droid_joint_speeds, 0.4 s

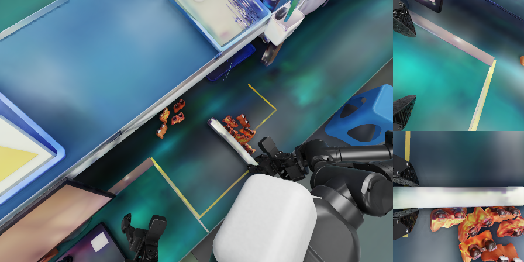R joints 66 -60 -7 -145 -76 25 -42, 152 -246 23, 36 11 -93, 1 -99 -12, 38. L joints 37 71 -1 -155 29 64 12, 294 261 92, 56 -12 -82, -75 -48 -44, 92. Camera 214 40 1007, 22 -19 -96, -65 -76 0

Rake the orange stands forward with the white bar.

[0.29, 0.00, -0.35, 0.05, -0.01, -0.01, 0.22, 0.65, 0.00, 0.00, 0.00, 0.00, 0.00, 0.00, 0.00, 0.00]
